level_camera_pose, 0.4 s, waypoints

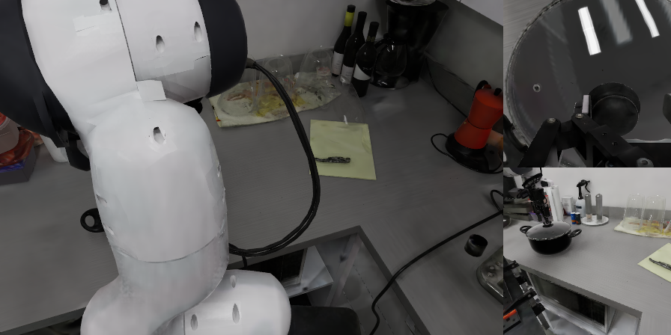R -271 721 607, -2 100 -1, -100 -2 -5, 71. Camera 874, 0 73 69, 100 0 0
R432680402498600499400498495071

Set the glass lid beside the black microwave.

R434681403500600500400500494072
